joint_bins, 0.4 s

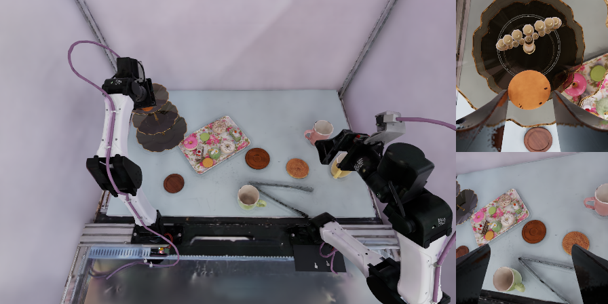R joints 25 42 93 -66 11 22, 156 -258 428, 94 20 -26, 12 -94 -31, 84. L joints 3 104 114 -61 -7 -6, 437 348 272, 63 14 -77, 21 -98 -1, 45. Camera -176 9 951, 51 2 -86, 1 -100 -2

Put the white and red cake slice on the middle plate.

128 128 128 128 128 128 255 128 129 138 123 128 128 168
